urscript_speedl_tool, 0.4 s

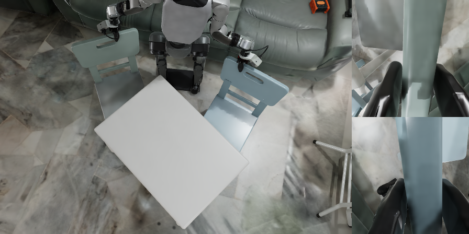R 405 1480 796, 5 95 -30, -60 -21 -77, 30. L -285 1469 969, -6 97 -23, -33 20 92, 26. Camera 2115, 3 94 33, 100 -3 0

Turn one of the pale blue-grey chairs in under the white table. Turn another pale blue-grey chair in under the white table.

speedl(in_tool([0.033, 0.121, 0.048, -0.04, -0.05, 0.13]), a=5) # right
rq_move(255) # right
speedl(in_tool([0.040, -0.100, 0.033, 0.04, -0.11, -0.38]), a=5) # left
rq_move(255) # left
